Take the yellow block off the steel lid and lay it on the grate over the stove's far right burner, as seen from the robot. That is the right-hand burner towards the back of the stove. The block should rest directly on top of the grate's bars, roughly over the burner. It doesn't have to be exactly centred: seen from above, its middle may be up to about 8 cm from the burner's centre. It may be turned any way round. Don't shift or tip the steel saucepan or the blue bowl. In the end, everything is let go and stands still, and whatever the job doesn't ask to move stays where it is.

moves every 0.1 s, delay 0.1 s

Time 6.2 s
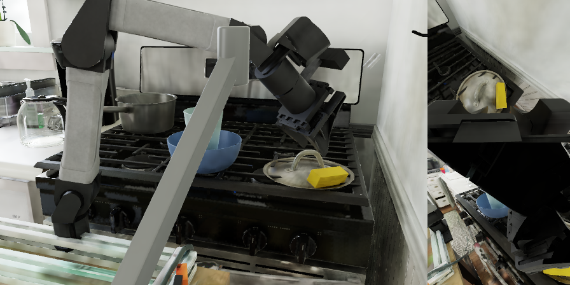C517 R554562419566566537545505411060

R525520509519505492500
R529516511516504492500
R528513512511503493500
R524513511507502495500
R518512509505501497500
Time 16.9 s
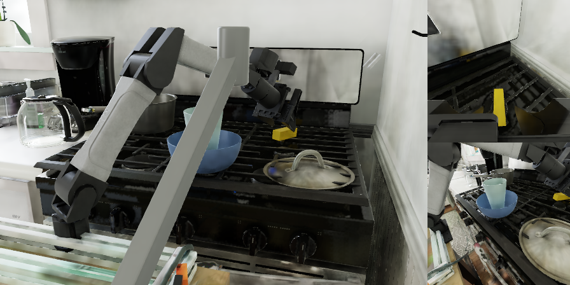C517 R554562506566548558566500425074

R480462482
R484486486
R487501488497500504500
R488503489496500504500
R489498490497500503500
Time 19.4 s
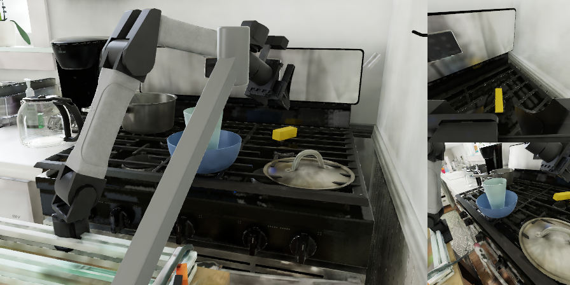C517 R549555502565549558566500425074

R501502501
done
